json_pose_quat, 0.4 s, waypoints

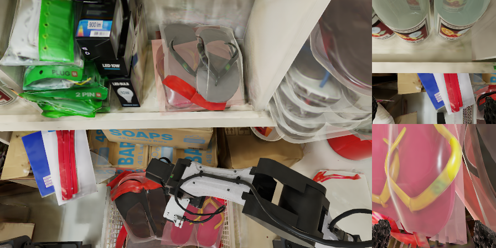R 169 -16 251, -1 -5 -100, 39 92 -5, 75. L 277 416 639, 47 -1 -88, -1 -100 1, 94. Camera 58 -2 1060, 40 -2 -92, -2 -100 1
{"right": {"position": [0.169, -0.016, 0.251], "rotation": [0.002, -0.199, -0.980, 0.025], "gripper": 0.075}, "left": {"position": [0.277, 0.416, 0.639], "rotation": [0.004, 0.970, -0.004, 0.243], "gripper": 0.094}}

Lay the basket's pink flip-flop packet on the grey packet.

{"right": {"position": [0.166, -0.023, 0.184], "rotation": [0.004, -0.221, -0.975, 0.029], "gripper": 0.076}}
